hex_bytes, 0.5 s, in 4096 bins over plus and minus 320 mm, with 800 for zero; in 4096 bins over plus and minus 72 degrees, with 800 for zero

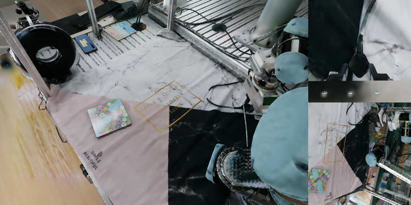R 416 653 480, 1 100 0, -5 0 100, 39. Camera 696, 2 80 60, 100 -3 0

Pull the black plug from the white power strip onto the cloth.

7FF80181F800800800D23
